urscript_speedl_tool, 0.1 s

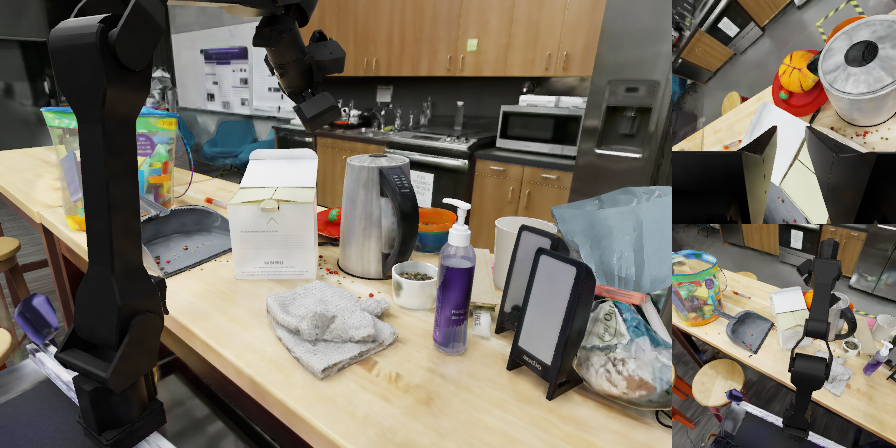R -45 59 784, 21 69 69, 43 57 -70, 26. Camera 362, 0 33 95, 100 1 0

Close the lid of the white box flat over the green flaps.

speedl(in_tool([-0.071, -0.099, 0.183, 0.13, -0.39, 1.06]), a=5)
rq_move(178)
